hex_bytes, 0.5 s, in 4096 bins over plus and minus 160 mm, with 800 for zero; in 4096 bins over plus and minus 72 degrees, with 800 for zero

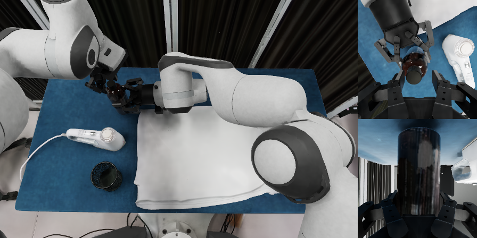R -227 746 387, -97 25 5, -5 0 -100, 60. L -227 635 379, 0 100 0, -42 0 -91, 46. Camera 857, 0 93 37, 100 0 0

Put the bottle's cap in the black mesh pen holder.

80180180E800800800C1C7FA8068048058017FFF6A
